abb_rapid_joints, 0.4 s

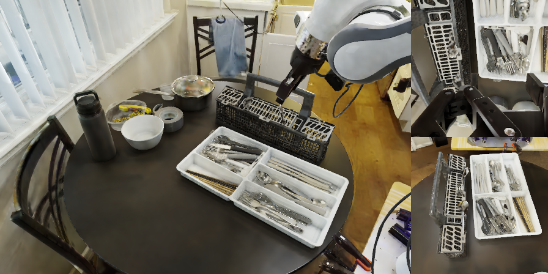R joints -7 -26 -1 -150 -13 145 -1, 468 -88 339, 33 -18 -93, -1 98 -19, 60. Camera 201 548 742, 51 -57 -64, -76 -65 -1
MoveAbsJ [-7.2,-25.9,-1.5,-150.4,-12.6,145.0,-1.3], vmax, fine, tool0;
g_MoveTo 59.9;

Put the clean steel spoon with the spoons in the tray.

MoveAbsJ [-17.1,3.8,5.3,-131.8,-39.6,155.6,28.9], vmax, fine, tool0;
g_MoveTo 59.6;
